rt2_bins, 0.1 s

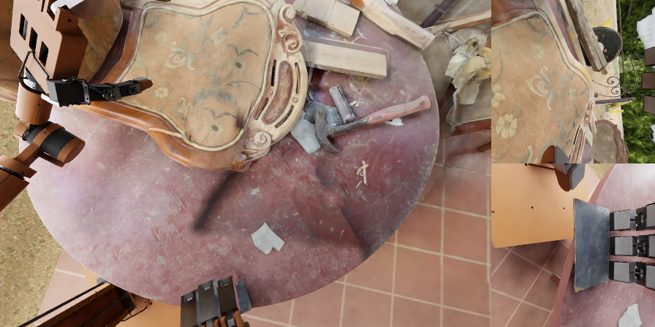R 232 -119 21, -18 -6 -98, -84 -51 18, 63, tips -133 -47 137, -166 -120 130, -144 -148 123, -119 -174 115. L 402 435 190, 55 4 -83, 53 75 39, 121, tips -132 38 143, -216 178 107, -191 209 105, -161 232 94. Camera 433 63 565, 11 18 -98, 87 -50 1

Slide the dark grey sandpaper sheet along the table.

0 128 127 128 128 128 128 116 128 128 128 128 128 128 128 128 128 128 128 128 128 128 128 128 128 128 0 128 128 128 128 128 128 128 128 128 128 128 128
